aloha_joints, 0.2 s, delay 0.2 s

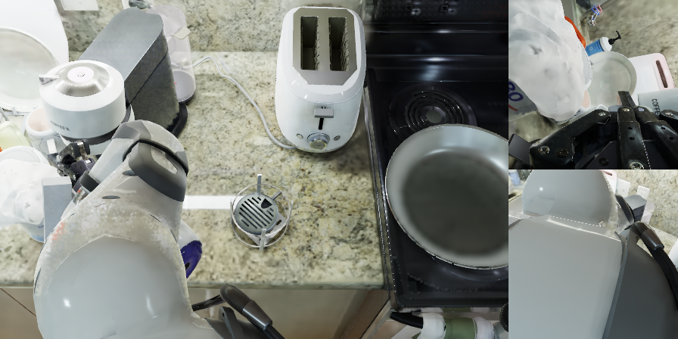R joints -13 13 30 -130 136 142 -40, 618 259 271, 67 68 -31, 54 -16 82, 0. Camera 138 -52 1047, 50 -2 -87, -3 -100 0
[-0.227, 0.234, 0.518, -2.265, 2.368, 2.484, -0.697, 0.00]

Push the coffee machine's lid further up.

[-0.205, 0.332, 0.455, -2.236, 2.499, 2.419, -1.030, 0.00]
